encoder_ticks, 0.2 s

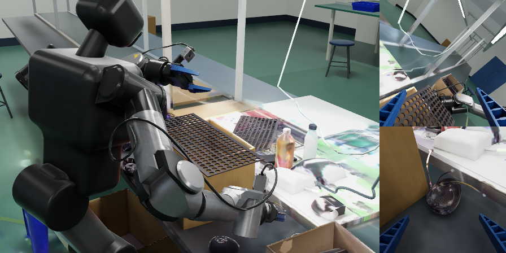R joints 25 -54 -4 -94 50 -28 -2, 333 -391 62, 77 36 -52, 42 -91 0, 100. L joints -46 41 -27 -106 -63 -39 -80, 393 -87 414, 14 -99 0, -71 -10 70, 100. Camera -689 -1035 844, 68 63 -38, 68 -73 0
2333,1438,2005,980,2612,1725,2028,100,1523,2510,1741,845,1337,1604,1133,100

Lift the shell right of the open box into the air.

2328,1459,2008,980,2614,1741,2018,84,1523,2510,1741,845,1337,1604,1133,101
